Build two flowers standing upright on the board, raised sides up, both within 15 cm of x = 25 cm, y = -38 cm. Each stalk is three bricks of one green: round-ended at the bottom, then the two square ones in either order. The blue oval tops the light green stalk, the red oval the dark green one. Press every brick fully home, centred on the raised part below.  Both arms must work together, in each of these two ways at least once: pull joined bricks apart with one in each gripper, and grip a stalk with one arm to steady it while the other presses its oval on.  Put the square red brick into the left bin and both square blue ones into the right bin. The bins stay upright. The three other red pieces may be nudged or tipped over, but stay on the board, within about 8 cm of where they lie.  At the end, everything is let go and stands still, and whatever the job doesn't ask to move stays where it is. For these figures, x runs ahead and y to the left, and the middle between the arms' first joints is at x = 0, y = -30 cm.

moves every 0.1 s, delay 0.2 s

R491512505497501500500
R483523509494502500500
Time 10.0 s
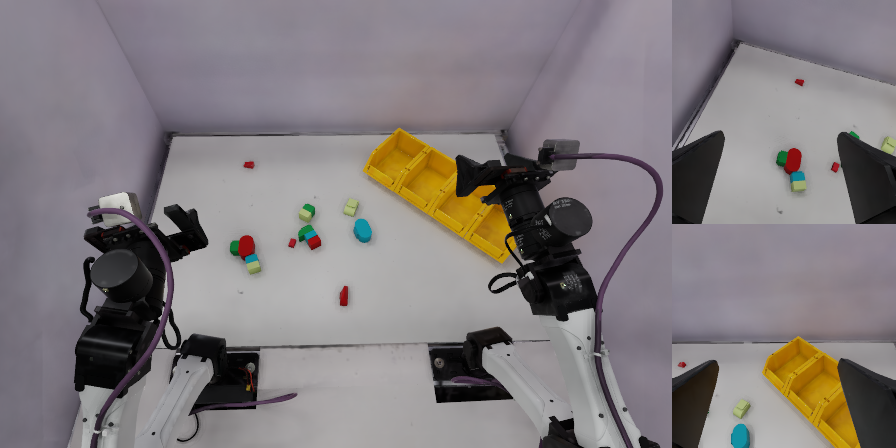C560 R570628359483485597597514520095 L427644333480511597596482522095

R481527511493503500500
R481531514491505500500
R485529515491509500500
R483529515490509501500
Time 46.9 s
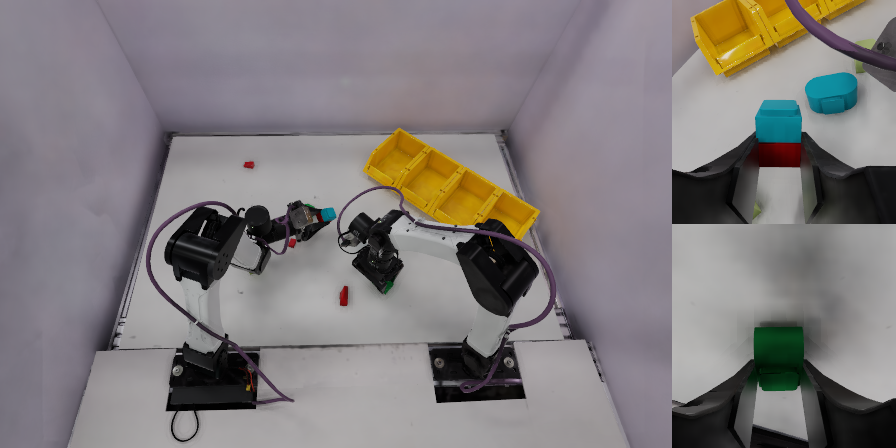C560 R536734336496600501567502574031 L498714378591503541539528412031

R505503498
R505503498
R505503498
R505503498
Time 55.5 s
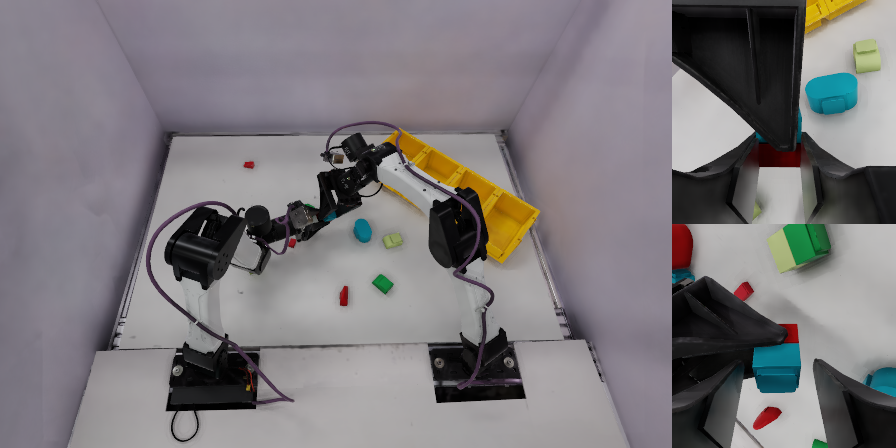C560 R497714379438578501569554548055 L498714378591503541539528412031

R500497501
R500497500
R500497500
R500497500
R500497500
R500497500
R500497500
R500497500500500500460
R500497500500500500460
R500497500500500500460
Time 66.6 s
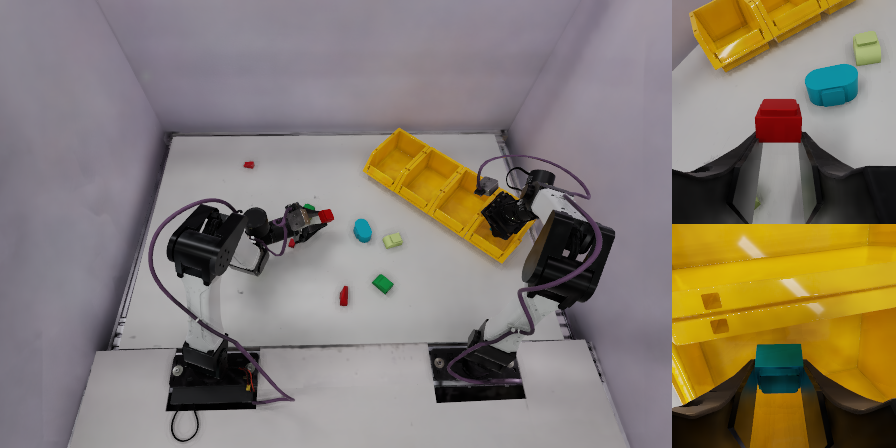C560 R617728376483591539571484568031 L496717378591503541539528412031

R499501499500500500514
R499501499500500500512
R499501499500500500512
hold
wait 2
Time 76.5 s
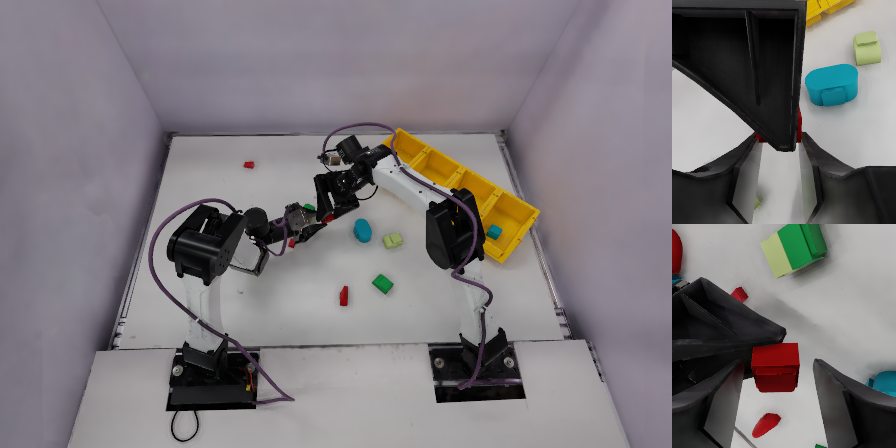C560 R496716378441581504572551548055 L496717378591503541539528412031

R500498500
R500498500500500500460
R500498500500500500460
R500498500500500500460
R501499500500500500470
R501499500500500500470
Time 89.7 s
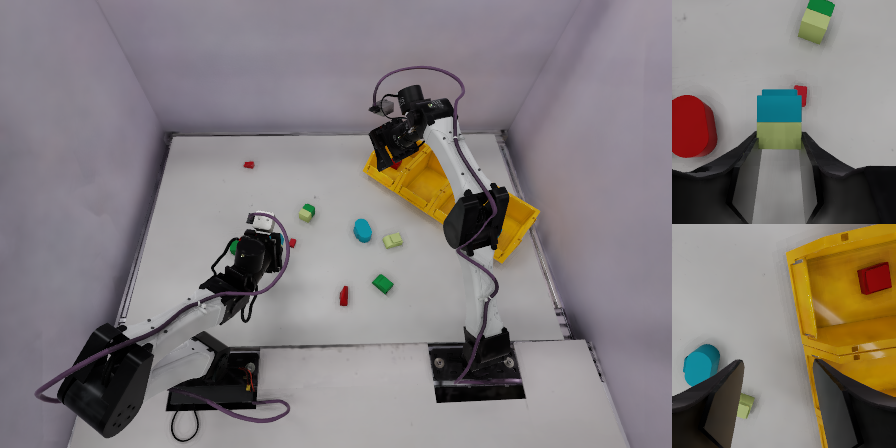C560 R537700411460586533578513562054 L465716357521546586598492480031

R476505452472500520500 L534486515520531497490
R475503451472499521500 L533485515520531496490
R473499452473500521500 L533484513521531496490
R471498453474500522500 L533483512522531495490
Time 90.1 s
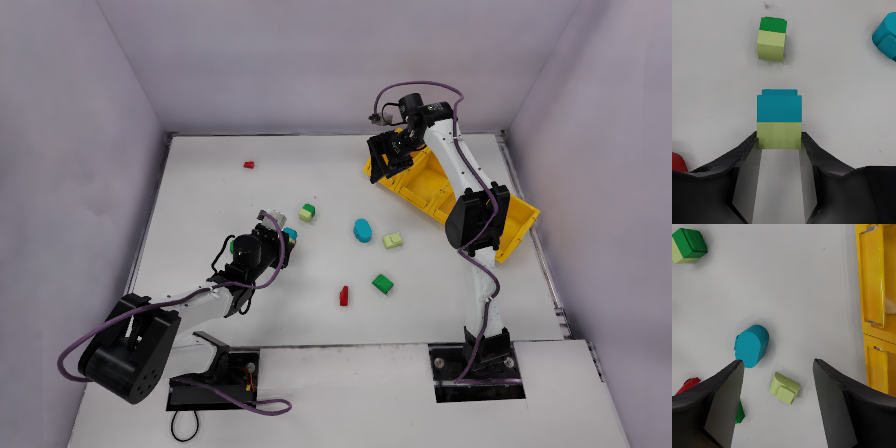C560 R531702400446583514573538556054 L472718361543538582590492457031

R468499454475500522500 L534480512522531495490
R463501457477500522500 L534476514523530495490
R469499469482500518500 L528472513522524495490
R463504475486499515500 L528473512522524495490
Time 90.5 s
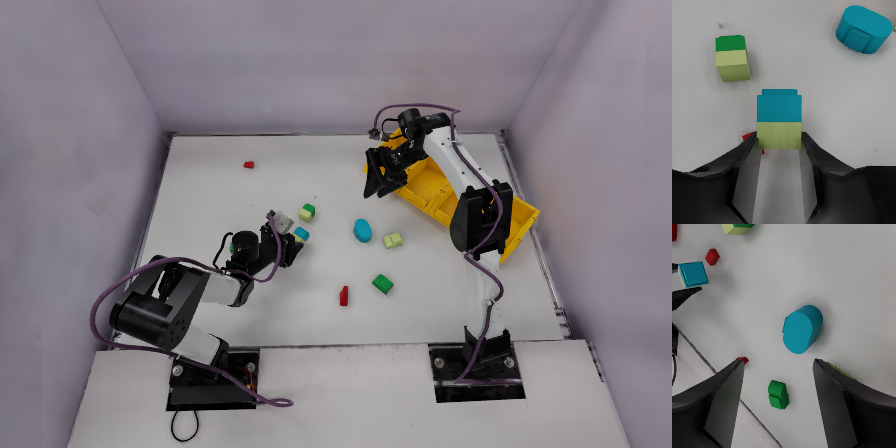C560 R525704388433574497566561544054 L479722364563530572577493436031

R459507481488499514500 L526478510520523496490
R464509483490499511500 L522483509518520497490
R474504487491499508500 L524485510517521497490
R484499493494499506500 L524487508517521497490
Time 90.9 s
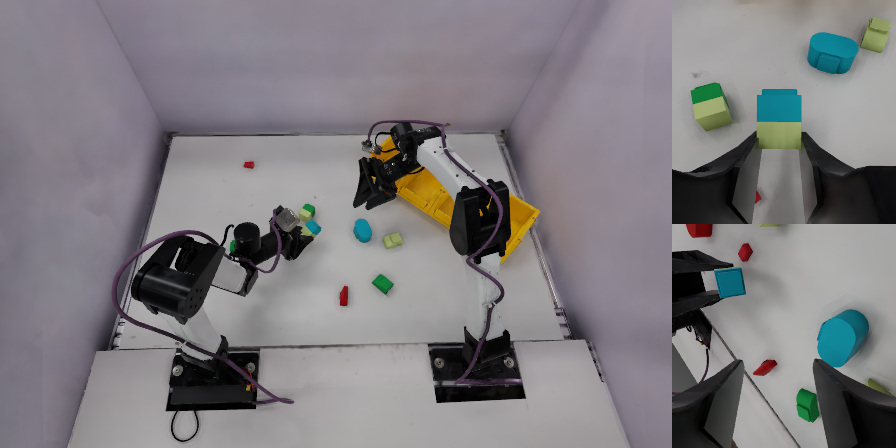C560 R517707381425565489558573536054 L486719369577519561563498422031

R491497495495500505500 L522488509516519497490
R494498494494499504500 L519490507514517498490
R494499493494499503500 L515490504513514498490
R495499492494499503500 L514490504512512498490
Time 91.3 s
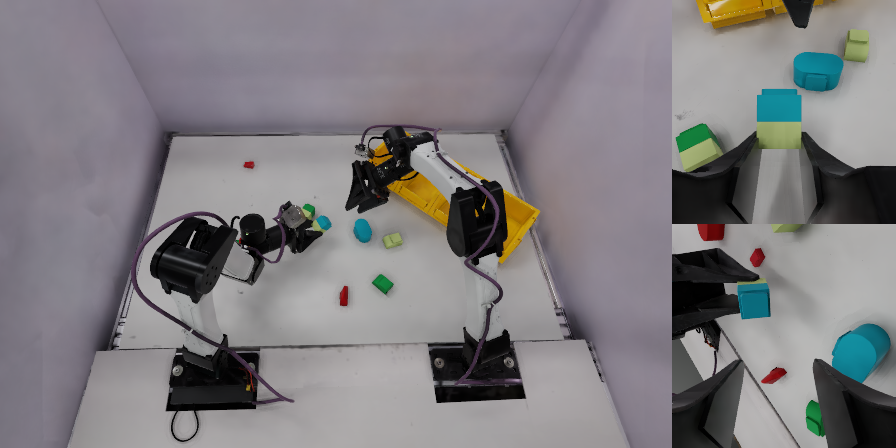C560 R513708381423562488556575536054 L493719372586512549549503413031

R496500493494499502500 L512493504511510499490
R497501493495499501500 L511495503509510499490
R498503495496499500500 L511495503509509499490
R498504497 L511495502509509499490
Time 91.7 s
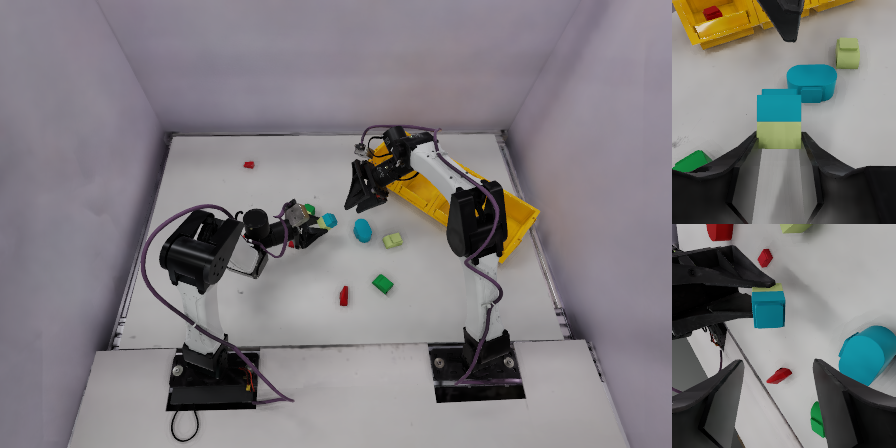C560 R512706380421560487553577534054 L497718374590508542541507409031

R499504499 L509496501508508500490
R499505501 L506496500507506500490
R500505502 L504496499507505500490
R500505501 L503498498505504500490
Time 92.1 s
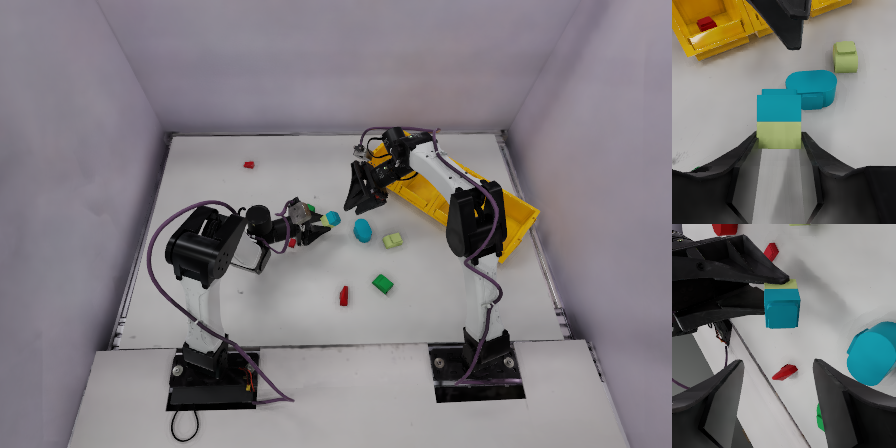C560 R512706378421559485553579532054 L499717376593506537537510408031

R501503501 L502498499505503500490
L502497499505503500490
L502497500505502500490
L502497500504502500490
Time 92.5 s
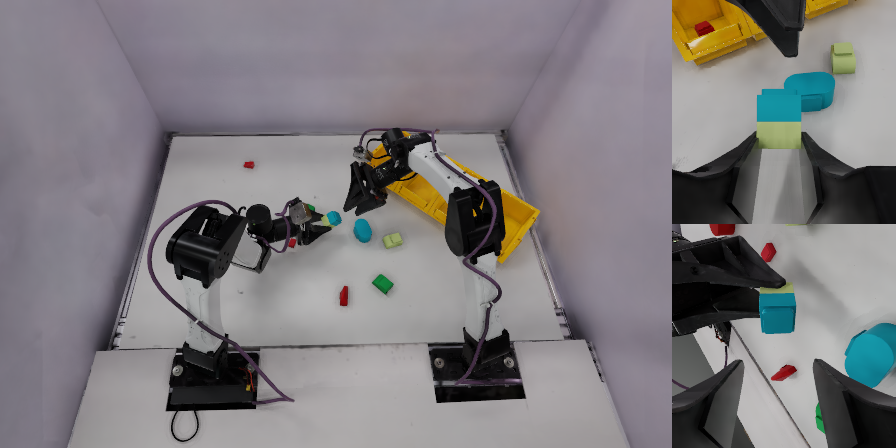C560 R512707378421559484553579532054 L499717376593505536535511407031

hold
hold
hold
hold
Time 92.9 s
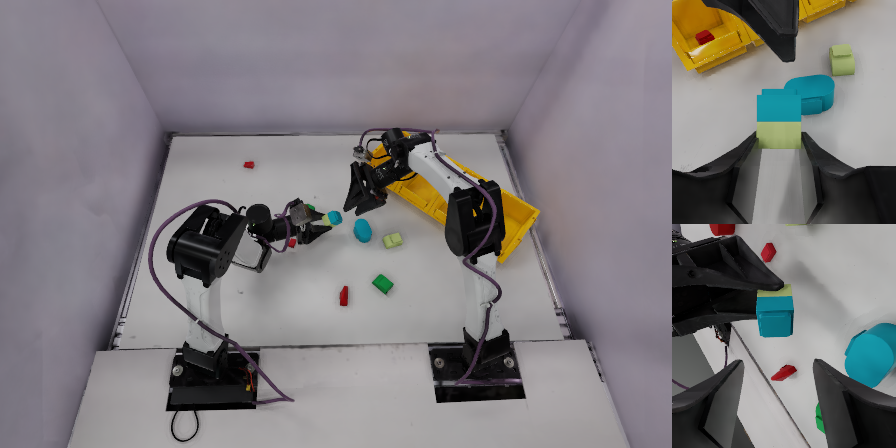C560 R512707378421559484553579532054 L500716376594504534533515407031

hold
R491505499501500501500
R484509497
R482511497501500502500
R481512495
R484511498
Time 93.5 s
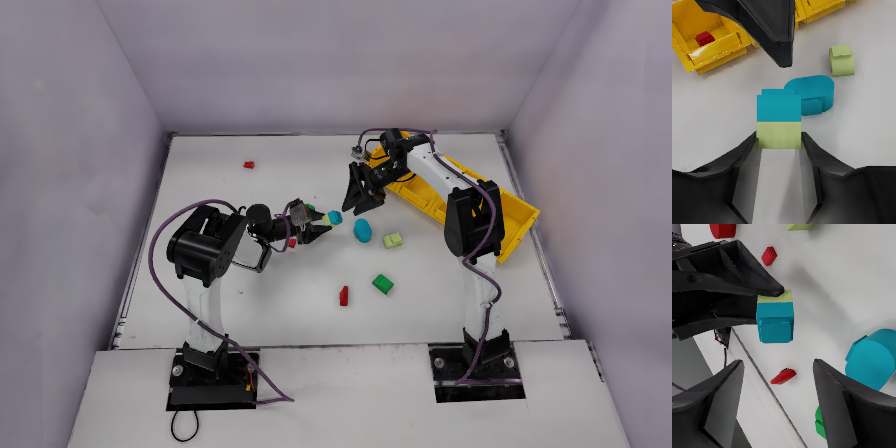C560 R510708378421559485552579532054 L500716376594504534533516407031

R487510500
R489510499
R490511499
R491512498
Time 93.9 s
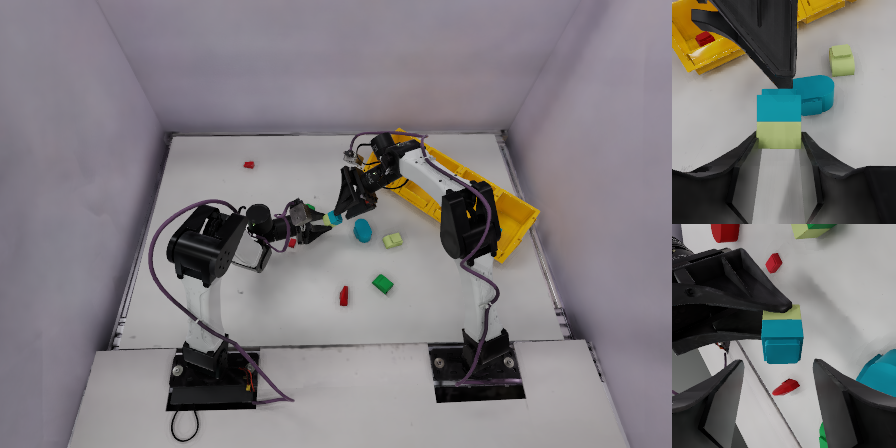C560 R505710377420558484551579533054 L500716376594504534533516407031

R491512498
R492513498
R493513498
R496511499
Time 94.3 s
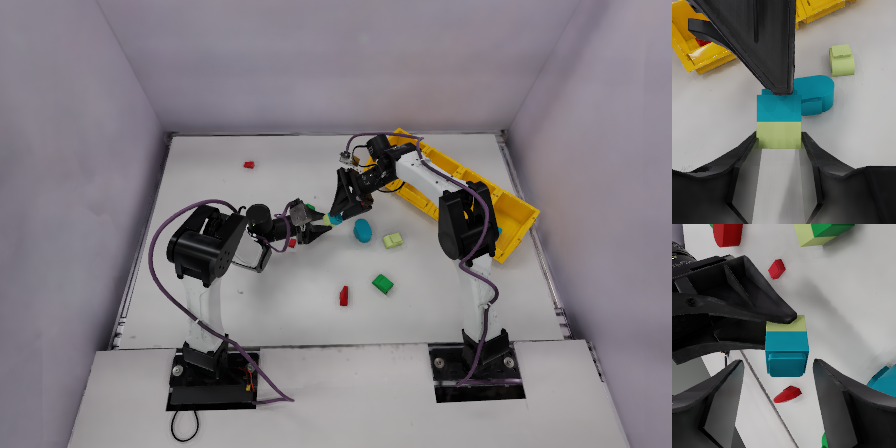C560 R503711377420557485550580534054 L500716376594504534533516407031

R498510499
R500509500
R500509499
R500509499
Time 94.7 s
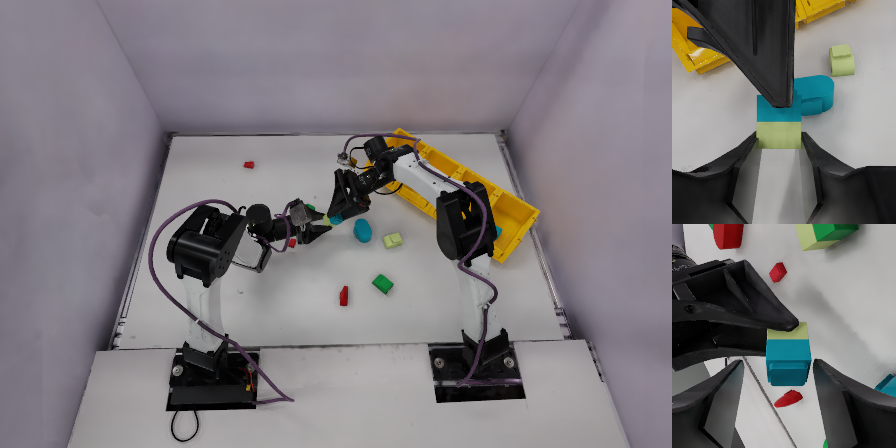C560 R501712377419557485550580533054 L500716376594504534533516407031

R500509499
R500508499
R500506500
R500503500
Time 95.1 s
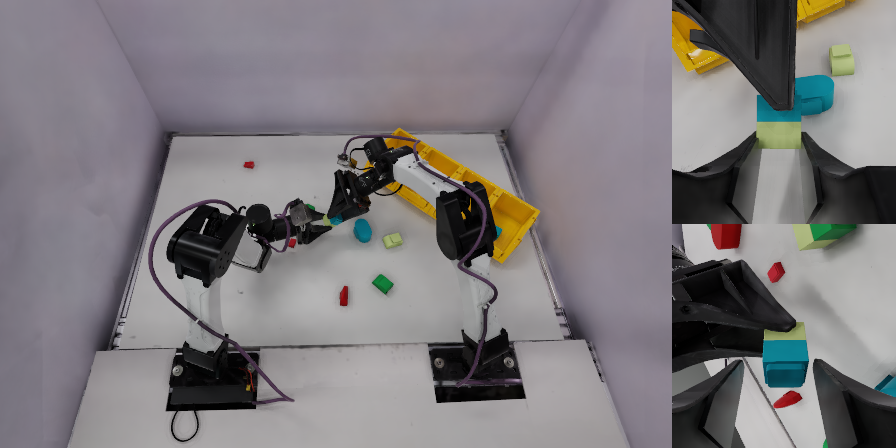C560 R501713376420557485551580533054 L500716376594504534533516407031

hold
hold
hold
hold
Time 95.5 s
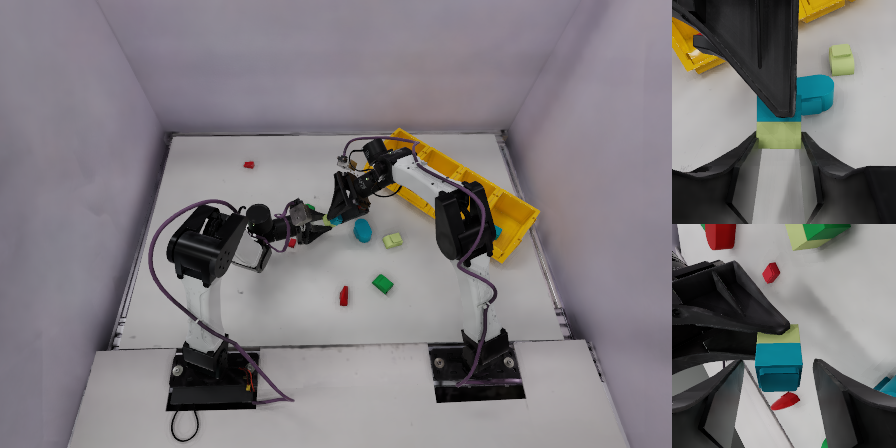C560 R501714376420558485552579533054 L500716376594504534533516407031

R500499500500500501460
R500499500500500501460
R500499500500500501460
R500498500500500501470
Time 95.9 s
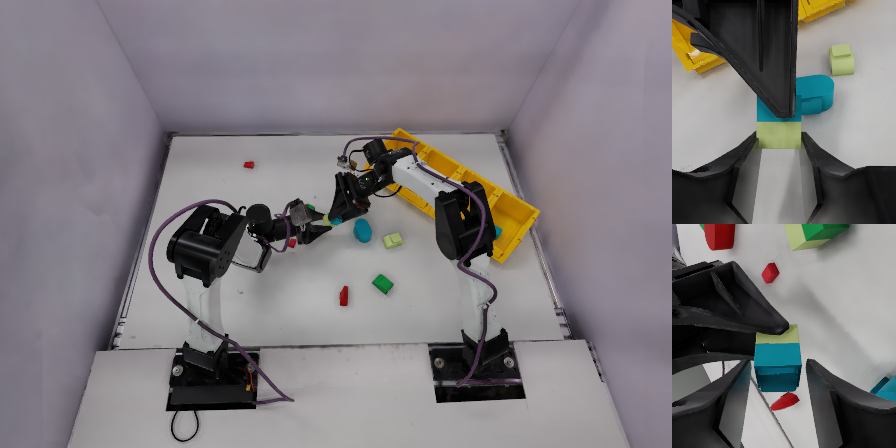C560 R501714376420558485552579532037 L500716375594504534533515407031

R500498500500500501470
R500498500500500501470
R503496500 L499500500
R505494501 L498500500
R508492502 L497501499
R511489502 L497501499
R514487502 L497502498
R516484501 L496503498
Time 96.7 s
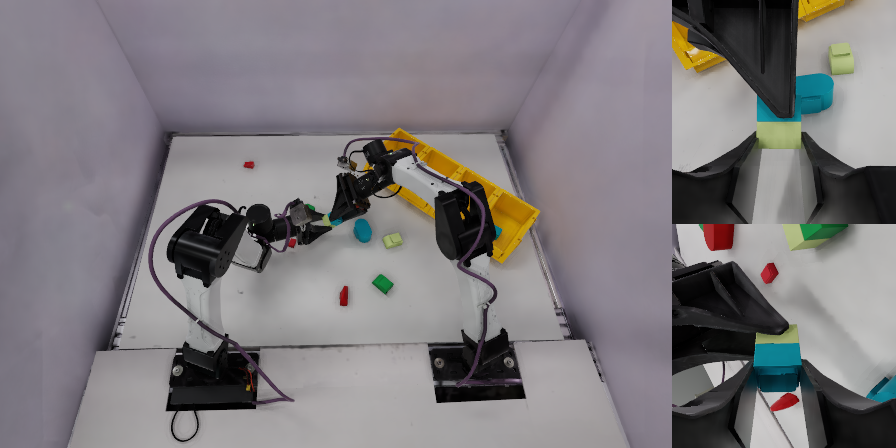C560 R501715376420558485552579532031 L500717375594504534533515407031

R521480503 L494504498
R524477505 L493505498
R536471508503500499490 L492506499
R544466510504500498490 L492506499
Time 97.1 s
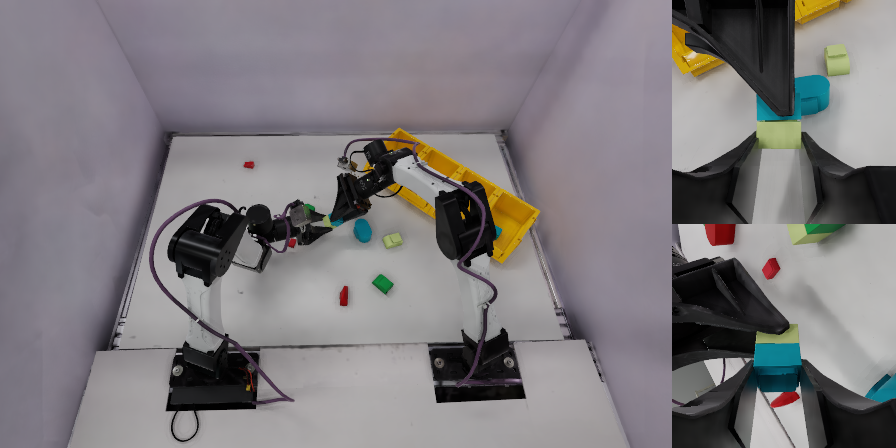C560 R502714376420558483551580532031 L500716375595503532531516406031

R534467507505499499490 L494505498
R535468503508498497490 L496504497
R540473498509497494490 L496504497
R547472498511497492490 L496504497
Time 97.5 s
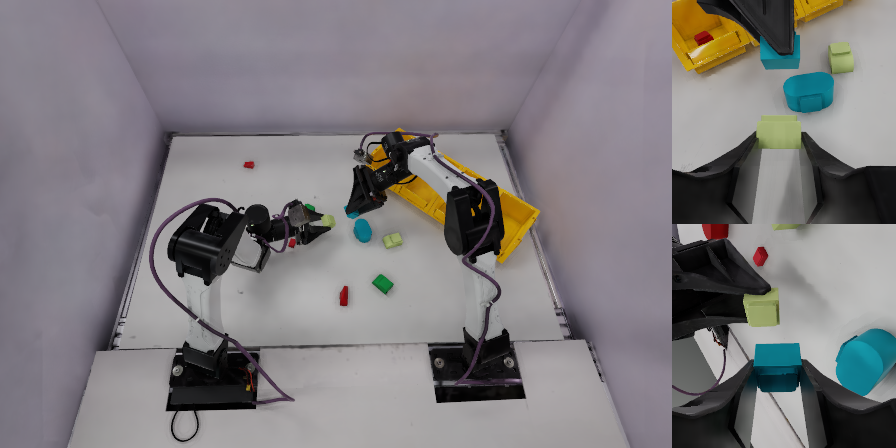C560 R513710380421559485553579530031 L499717375594503533532516407031

R538473499511497493490 L496504498
R543474502512498492490 L498503499
R545477501513498490490
R552479500514498488490
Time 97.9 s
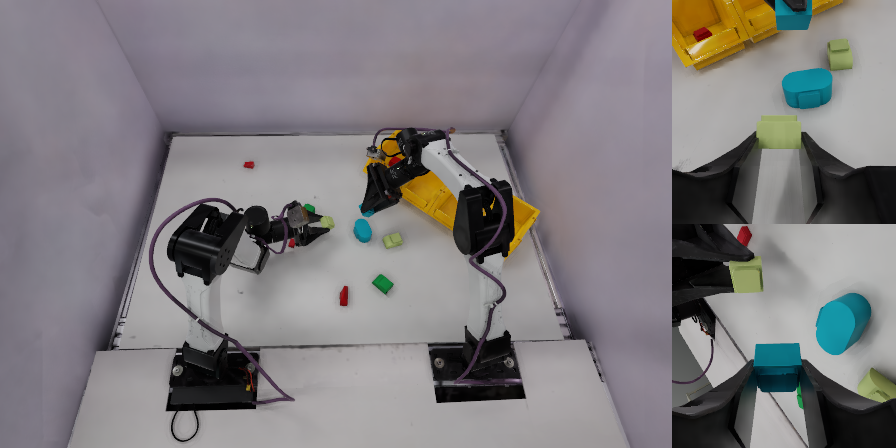C560 R523707379425564487557574534031 L498718375594504533532515407031

R541480498512497491490
R545482498513497489490
R547487495512497488490
R553490495513497485490
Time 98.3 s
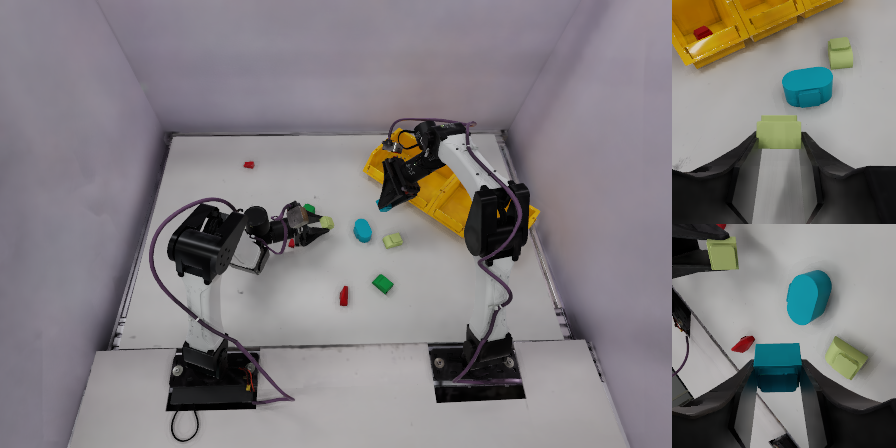C560 R534704381430571493563566542031 L498718375594504533532515407031

R541489494510497488490
R544488496512498487490
R546489496512497486490
R551490495513497485490
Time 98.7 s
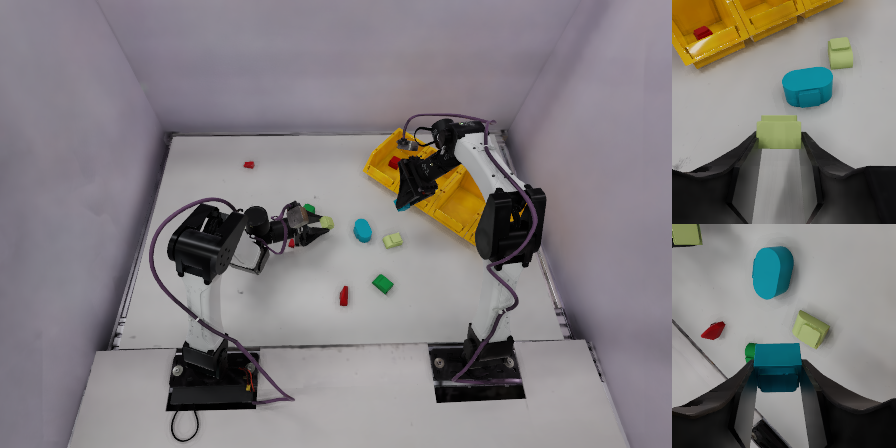C560 R546703381438578500569555548031 L498718375594504533532515407031

R554488498515497484490
R558489498516497483490
R555490499515497483490
R554490501516497482490
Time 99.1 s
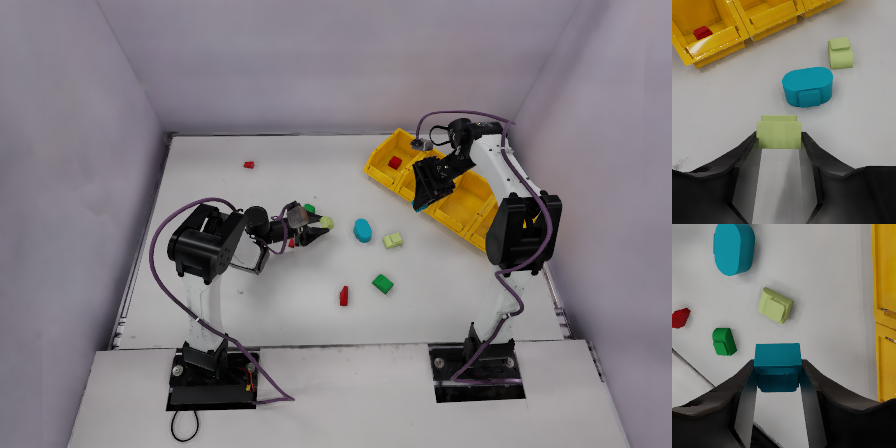C560 R558703380447585507573542554031 L498718375594504533532515407031

R555491502516497482490
R553492502516497482490
R555491502516497482490
R556490504517496482490
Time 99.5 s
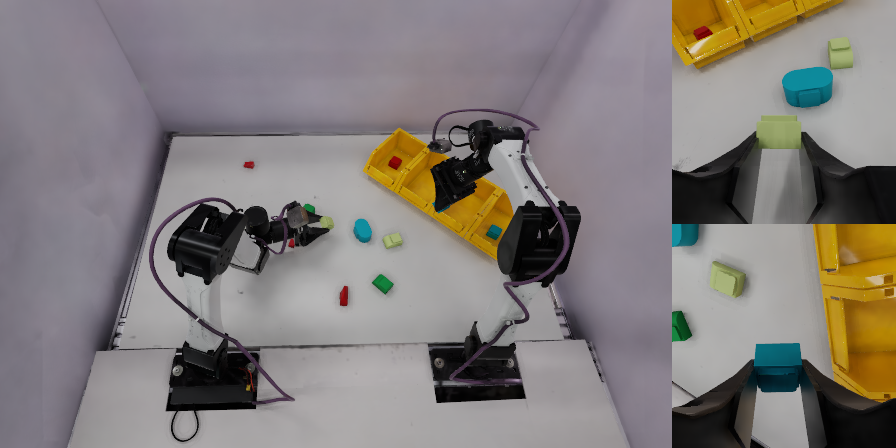C560 R572703379459590516577525558031 L498718375594504533532515407031

R556490504517496482490
R557490504516496482490
R558491504516497481490
R558491505516497481490
